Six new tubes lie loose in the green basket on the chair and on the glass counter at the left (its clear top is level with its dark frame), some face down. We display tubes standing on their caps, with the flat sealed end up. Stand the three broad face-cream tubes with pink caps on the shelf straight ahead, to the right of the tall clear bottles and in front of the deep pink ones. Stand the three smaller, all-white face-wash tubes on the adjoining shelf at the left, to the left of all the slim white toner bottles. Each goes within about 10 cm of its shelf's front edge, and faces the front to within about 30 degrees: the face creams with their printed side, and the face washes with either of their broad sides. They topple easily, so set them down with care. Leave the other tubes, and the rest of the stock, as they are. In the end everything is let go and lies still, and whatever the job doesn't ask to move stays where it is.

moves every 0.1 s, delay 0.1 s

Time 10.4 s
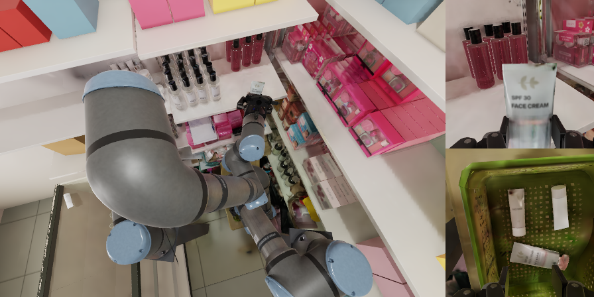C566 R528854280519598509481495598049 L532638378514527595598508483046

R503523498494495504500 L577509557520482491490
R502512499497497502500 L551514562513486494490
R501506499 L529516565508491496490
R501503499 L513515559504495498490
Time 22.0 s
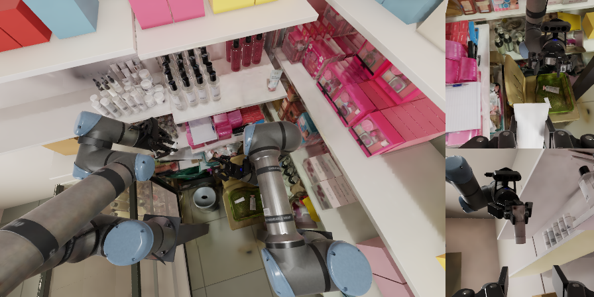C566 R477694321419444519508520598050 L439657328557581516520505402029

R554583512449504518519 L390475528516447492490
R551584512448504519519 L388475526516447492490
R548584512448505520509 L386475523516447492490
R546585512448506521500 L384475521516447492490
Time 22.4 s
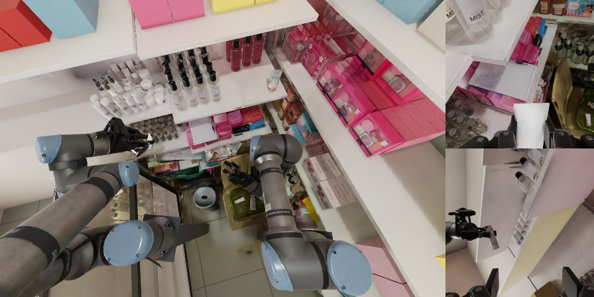C566 R491714324428446544505559580069 L413651335547573550560515422029

R545586511449507522500 L383476518516448492490
R544587511449508523500 L382476516517448491490
R543588509450509524500 L382477514517450491490
R541588508450511524500 L382477513518450490490
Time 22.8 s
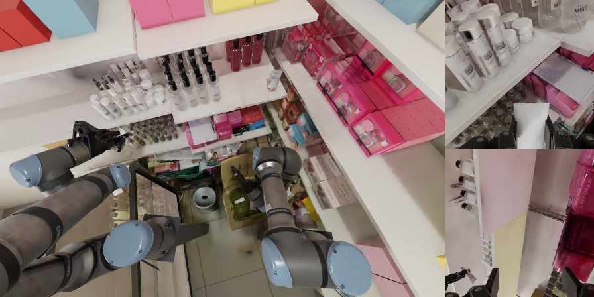C566 R501734327440459569495588548069 L385645341524562575589518457029

R540589506451513525500 L382478516519452490490
R539590504451514525500 L382480519520453490490
R539591502452516525500 L392486530519459491490
R538593500453517524500 L402492540518465492490
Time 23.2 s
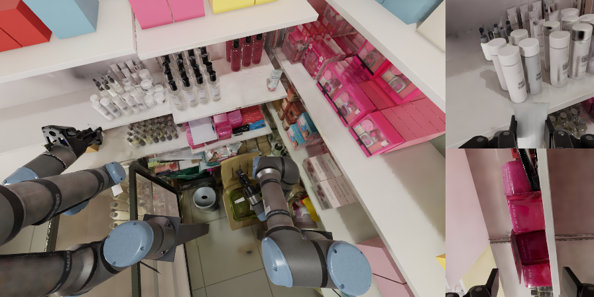C566 R511754330454481587478597510069 L357640345495549587599514499029

R537594498454519524500 L426500549513476494490
R536594496454521524500 L447506555508485496490
R535595494454523523500 L466508551505492498490
R534595492454524523500 L478509546502496499490
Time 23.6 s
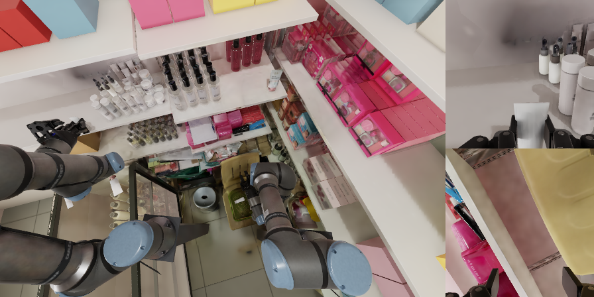C566 R520776331470509595457588478069 L337639356476540589597507523029

R533596488455526522500 L487507533
R532596485456527522500 L492504521
R532595480457529521500 L496503512
R531595476457530520500 L498502506
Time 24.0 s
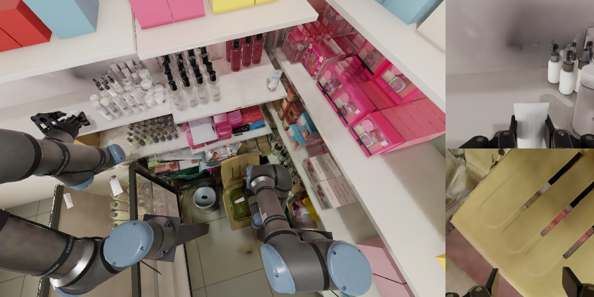C566 R529802328486544589433562459069 L333641365474539589597507525029

R531594469458531520500 L499501504
R530593465458532519500 L499501502
R530592457459534519500
R530591453460535518500
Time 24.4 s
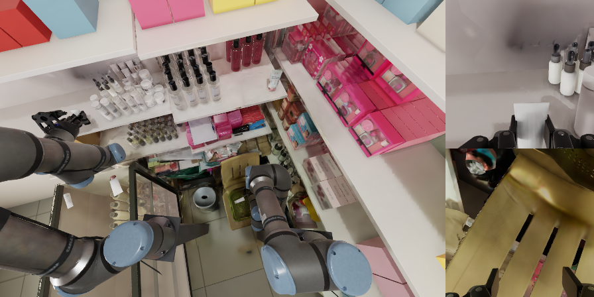C566 R535822323496568573416537460069 L333641365474539589597507525029

R528587449461535517500
R526583446463535516500
R522574448467532514500
R519566452470530512500
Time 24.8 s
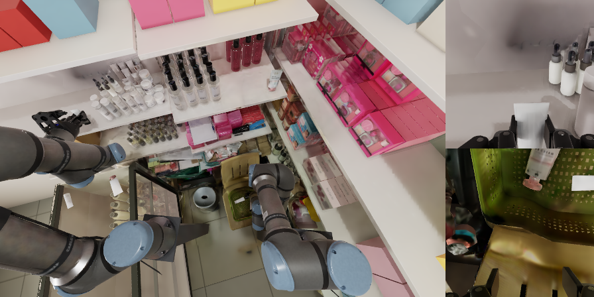C566 R542843311502588547403514478069 L333641366474539589597506525029

R515553459476525510500
R511543466480521508500
R507529476486514506500
R504519485491509504500
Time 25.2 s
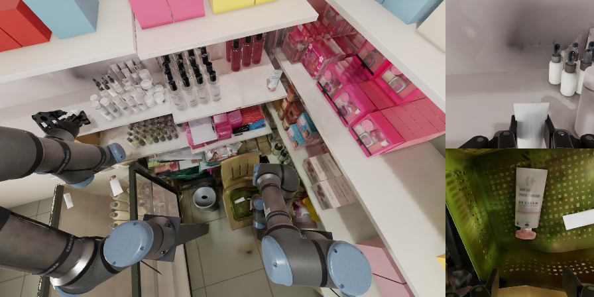C566 R546857302502596526400502498069 L333641366474539589597506525029

R502511491495505502500
R501506495498503501500
R501503497
R501502498
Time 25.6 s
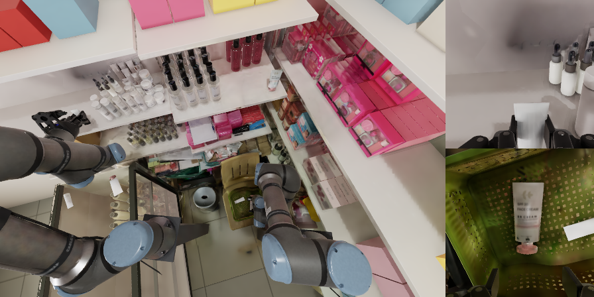C566 R547860299501598521400500504069 L333641365474539589597506525029

R501501498
hold
hold
hold
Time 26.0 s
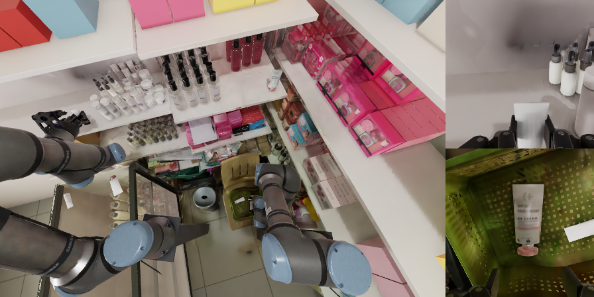C566 R547861298501598521400500505069 L333641365474539589597506525029

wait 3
R499509497 L500504500
R498519494 L500508500
R497534490 L500511499
R496546487 L500513499
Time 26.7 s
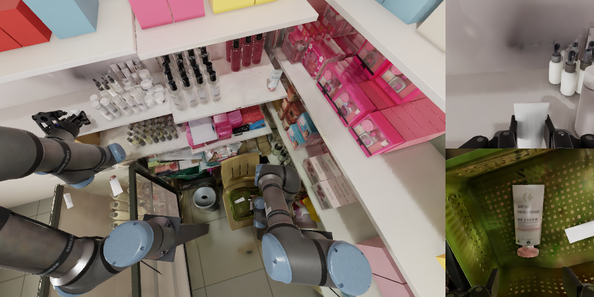C566 R547862298501598521400500505069 L333642365474539589597506525029

R496556488 L501510499500501500523
R497563491 L500507500500501500523
R498561496 L500504500500501500523
R498557500 L500502500500500500523
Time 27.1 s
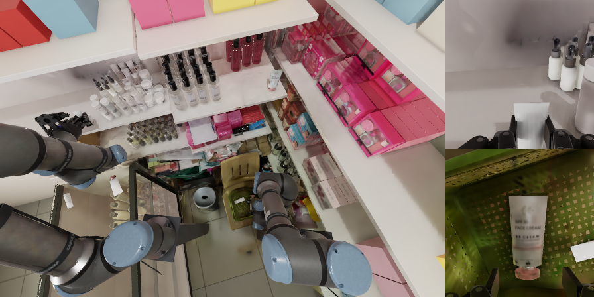C566 R546875296501598521400500505069 L333644365475539589597506525031

R499546503 L500501500500500500518
R499537504
R500524503
R500515501
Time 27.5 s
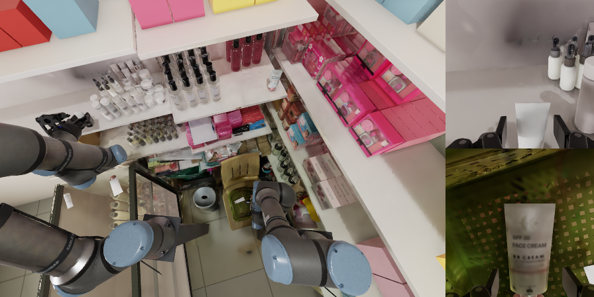C566 R546887296501598521400500505069 L333644365475539589597506524052

R500508500499500500460
R500504500499500500460
R500502500499500500460
hold
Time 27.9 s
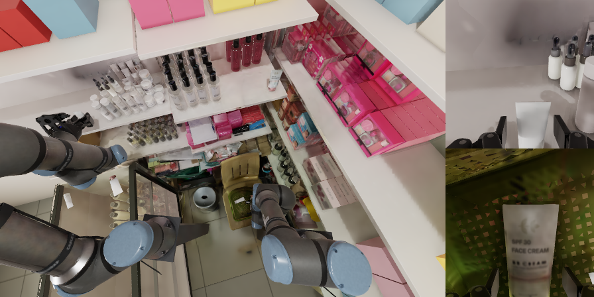C566 R546889296501598521400500505063 L333645365475539589597507525052

R500501500500500500460
R500500500500500500460
R500500500500500500460
R500490500500500500460 L502498491
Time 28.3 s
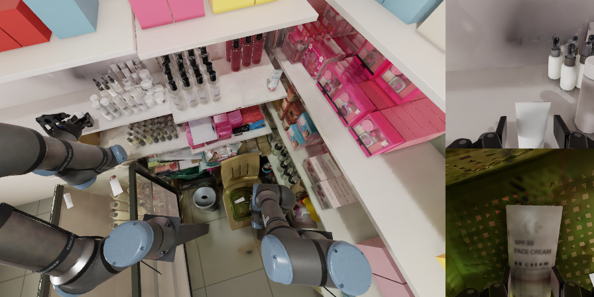C566 R546890296501598521400500505044 L333645365475539589597507525052

R500480500 L505496481
R500462500 L510491465
R500446501 L514487452
R500427503501499499490 L512491439501494493500
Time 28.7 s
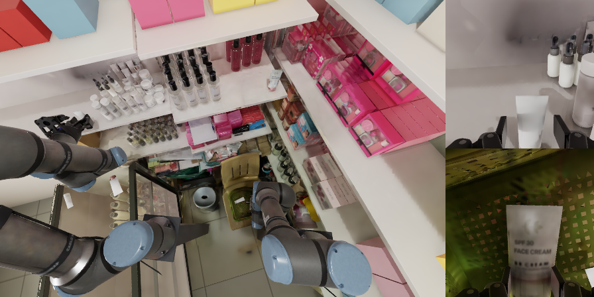C566 R546886296501598520400500505044 L334644361475539589597506525052

R501412504501497499490 L510496431501487485500
R502399512502489495490 L503506435502479475500
R503391520503482493490 L496514442502472468500
R505387528505473489490 L490522452503467463514
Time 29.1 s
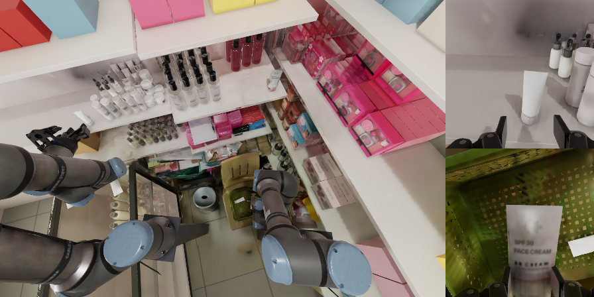C566 R546866297501598521400501501044 L337643346471541587594496533052

R506385534506467487490 L486528460504464461514
R506385538507463484490 L485532467504462460514
R506385541507460483490 L484534471505461461514
R506386543507459482490 L485536474505461461500
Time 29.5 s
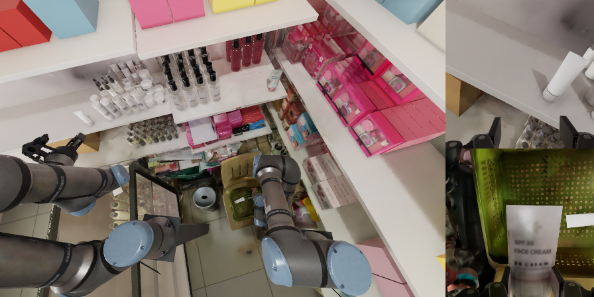C566 R548840305505596526404512476044 L334649336462550578575467558065

R505386544507458481490 L485538475506460462500
R505386545507458480490 L486539477506459463500
R505386545508458480490 L487540478506458463500
R504386544508458479490 L488541478506457464500
